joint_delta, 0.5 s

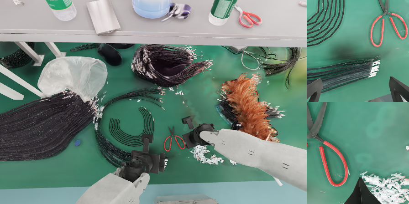R joints -54 -13 94 64 -122 -42 -52, 555 76 40, 5 3 -100, 31 -95 -1, 0. L joints 47 66 -88 -102 105 29 -23, 479 277 114, 27 -27 -93, -16 -96 23, 89. Torso joints -162. Base. Camera 450 294 758, 41 -5 -91, -4 -100 4

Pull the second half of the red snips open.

R500515509470515486524500 L500500500500500500500501 B500500500
